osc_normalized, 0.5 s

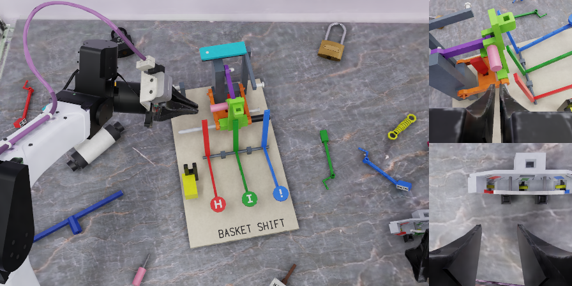R 158 -375 64, 70 13 -70, 8 -99 -10, 41. L 410 57 162, 5 -98 -21, -98 0 -21, 4. Camera 5 6 868, 42 1 -91, 0 -100 -1

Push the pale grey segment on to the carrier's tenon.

[0.043, 0.005, -0.069, 0.002, 0.005, -0.001, 0.08, 0.000, 0.000, 0.000, 0.000, 0.000, 0.000, 0.93]
